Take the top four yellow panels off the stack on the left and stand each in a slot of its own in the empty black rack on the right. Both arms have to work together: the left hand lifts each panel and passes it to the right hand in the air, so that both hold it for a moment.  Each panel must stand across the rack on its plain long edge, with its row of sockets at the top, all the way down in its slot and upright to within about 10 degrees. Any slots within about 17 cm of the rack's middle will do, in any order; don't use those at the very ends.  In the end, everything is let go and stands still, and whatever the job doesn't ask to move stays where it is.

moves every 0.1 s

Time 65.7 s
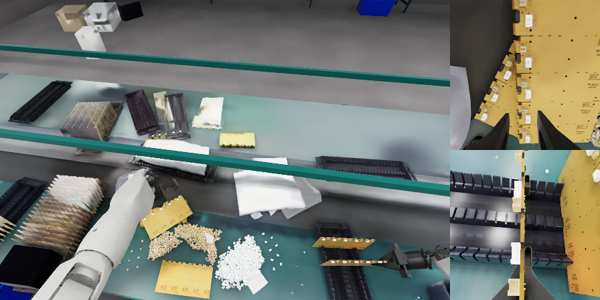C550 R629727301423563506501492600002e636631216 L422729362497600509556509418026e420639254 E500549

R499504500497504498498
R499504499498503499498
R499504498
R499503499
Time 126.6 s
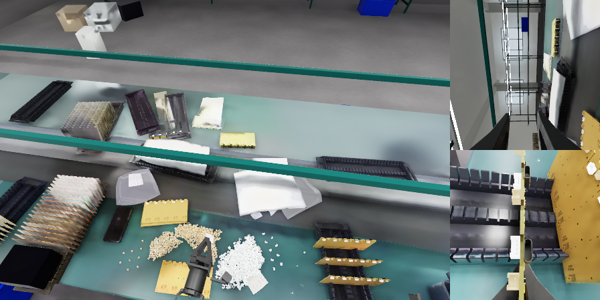C550 R628729269424562520510481598002e638625181 L481697313524500597499600500026e414645181 E500549

R500501504
R501502507498499500498
R501501508498499500498
R500500509
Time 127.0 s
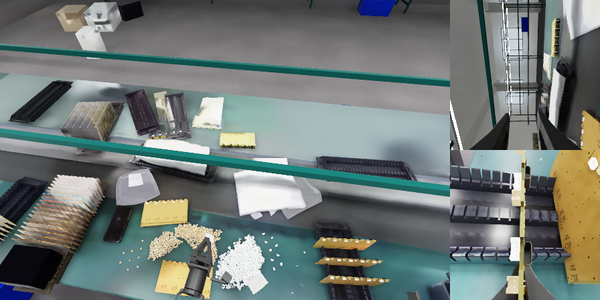C550 R628730269423562516508485598002e638626183 L481697313524500597499600500026e414645181 E500549

R500499509499499499498
R500498511499499499498
R500498510499498499498
R499498509
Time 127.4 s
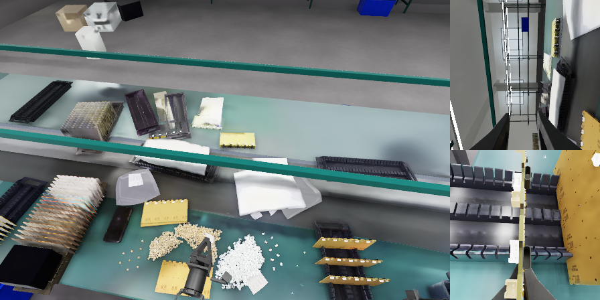C550 R628730269424564512506488599002e638626185 L481697313524500597499600500026e414645181 E500549

R499498508500500499498
R499498509500502499498
R499499508500504499498
R499499508500505499498
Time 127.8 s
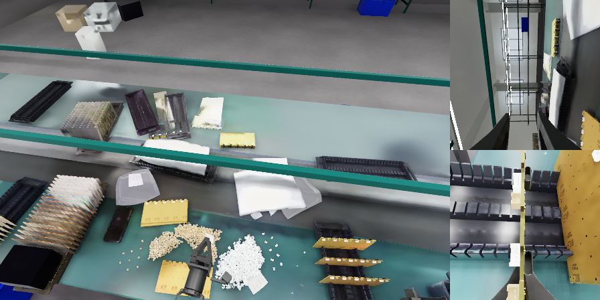C550 R628731270425565511506490599003e638626186 L481697313524500597499600500026e414645181 E500549

R499499509501504499498
R499500509501503499498
R499499509
R499498509
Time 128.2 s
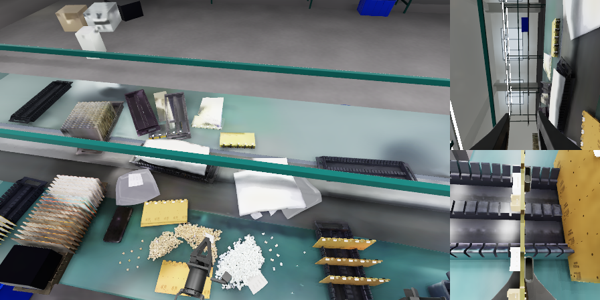C550 R628731270426566512507491599002e638626185 L481697313524500597499600500026e414645181 E500549

R499497509
R499497509
R500500500500500500498
R500500500
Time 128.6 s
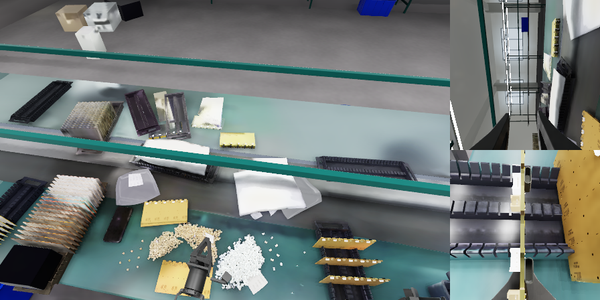C550 R628731270426567512508491599002e638626185 L481697313524500597499600500026e414645181 E500549

hold
R500498502
R500499502
R501499502
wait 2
R500499500500499501498
R500500501500498502498
R500501499499496501498
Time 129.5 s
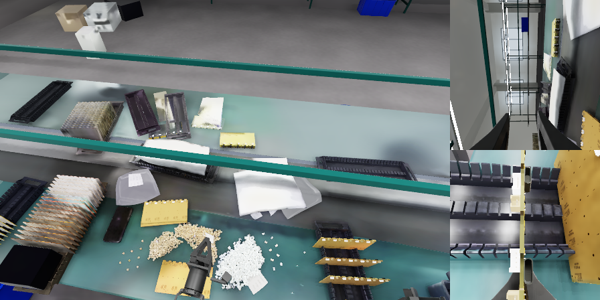C550 R628732270425566510507492599002e638626186 L481697313524500597499600500026e414645181 E500549

R500501500499496500498
R501502501
R501503502501498499498
R502504502
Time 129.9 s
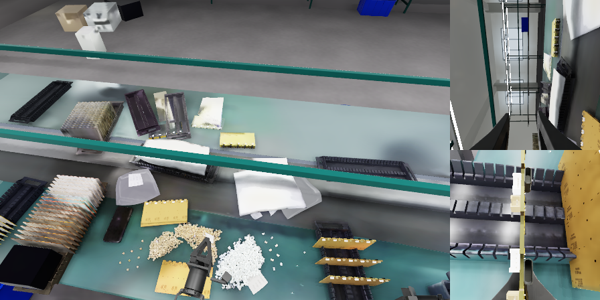C550 R627732270425566508503492600002e638627188 L481697313524500597499600500026e414645181 E500549

R502503501500498499498
R501502499500498498498
R501502499
R501501499500501497498
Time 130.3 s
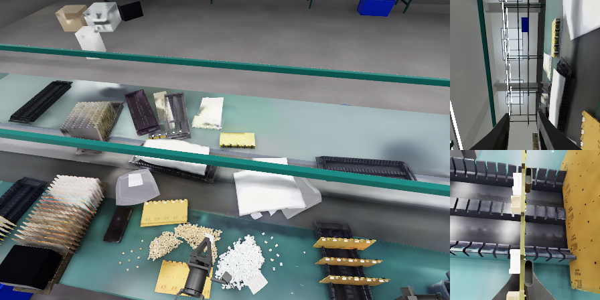C550 R627732270426567506500491600002e638627188 L481697313524500597499600500026e414645181 E500549

R502500500499503497498
R502500500499505497498
R502500500500505498498
R501501500500505499498
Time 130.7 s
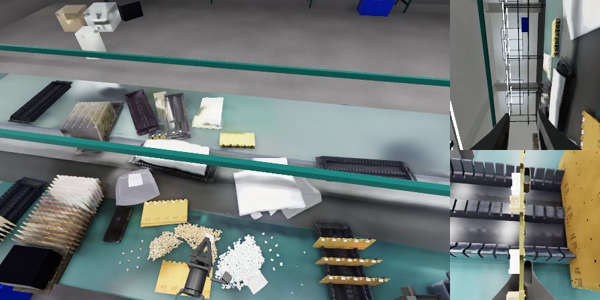C550 R627731270427568508503491600002e639626186 L481697313524500597499600500026e414645181 E500549

R502502501500503499498
R502502501
R502502501
R500500500500500500498
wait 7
R501500501499501501498
R501500501498502501498
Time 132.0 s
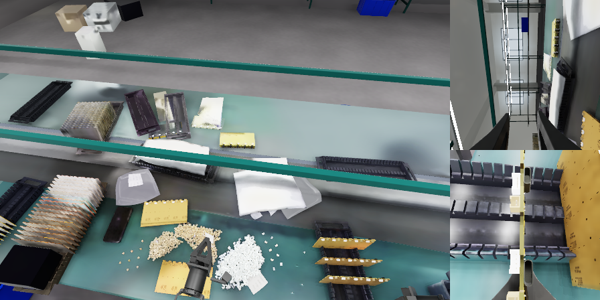C550 R627731270427568509505492600002e639625186 L481697313524500597499600500026e414645181 E500549

R501500501497502501498
R501502501497501501498
hold
R501501499498501501498
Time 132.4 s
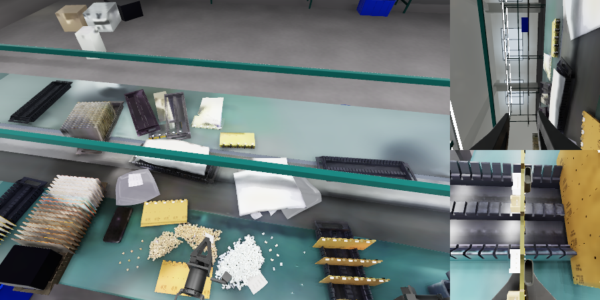C550 R628732270427568508506495600002e639626187 L481697313524500597499600500026e414645181 E500549

R500501502
R501501501499502501498
hold
hold
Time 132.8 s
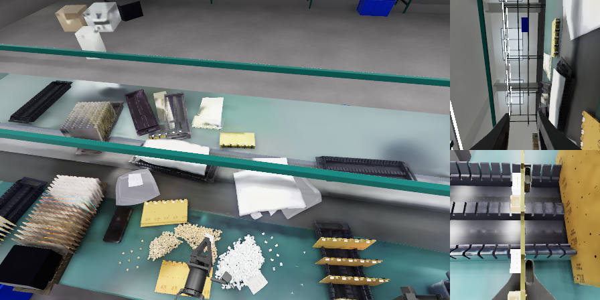C550 R628732270427568508507497600002e639626187 L481697313524500597499600500026e414645181 E500549

R501500500500502500498
hold
R500500500500503500498
hold
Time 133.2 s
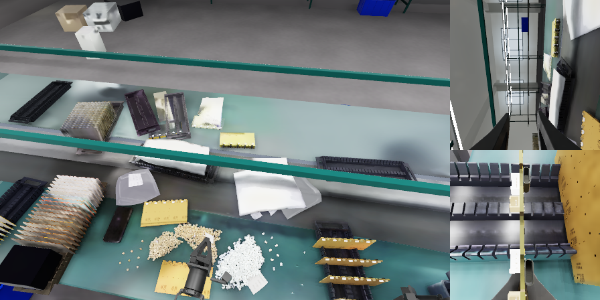C550 R628732270427568509509497600003e638626187 L481697313524500597499600500026e414645181 E500549

R500500499500500499498
R501500500501499498498
R501499501502498498498
R500499501501497498498
